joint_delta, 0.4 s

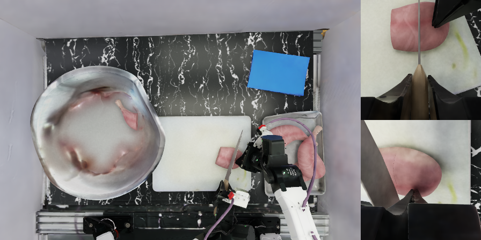R joints 5 97 63 -50 -17 24, 282 -222 57, 9 28 -96, -29 -91 -29, 0. L joints -79 123 93 -28 -45 -45, 196 -164 81, 77 -24 -59, -30 -95 0, 20. Camera 455 0 852, -2 1 -100, 0 -100 -1

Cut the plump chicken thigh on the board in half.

R500519501511504505500 L514518468556515521480
